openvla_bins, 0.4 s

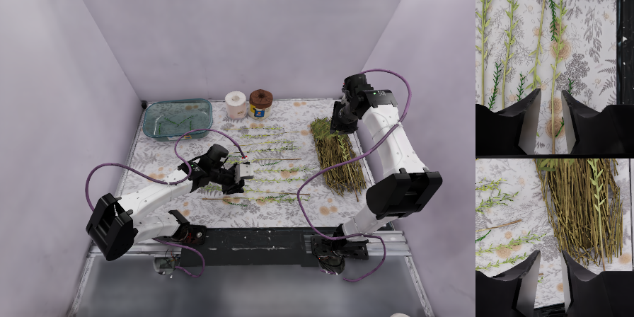R 372 -107 782, 14 4 99, 97 18 -15, 25. L 17 111 798, 81 30 51, 3 84 -53, 25. Camera 850, -3 -51 -86

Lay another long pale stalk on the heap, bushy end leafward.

128 128 128 128 128 128 71 129 145 157 127 130 132 72
